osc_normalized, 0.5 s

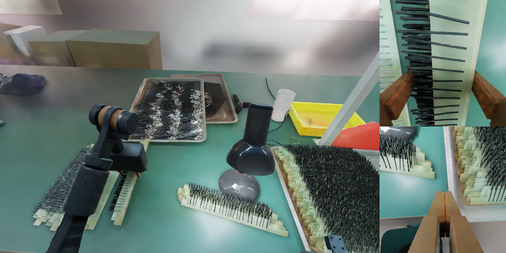R 397 -297 88, 61 -8 -79, -12 -99 1, 0. L 639 200 47, 13 -1 -99, -9 -100 0, 48. Base. Camera 266 0 573, 77 -1 -64, 0 -100 1

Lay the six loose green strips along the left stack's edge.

[0.000, 0.000, 0.000, 0.000, 0.000, 0.000, 1.00, -0.008, 0.284, -0.100, 0.002, 0.103, -0.023, -0.17, 0.000, 0.000, 0.000]
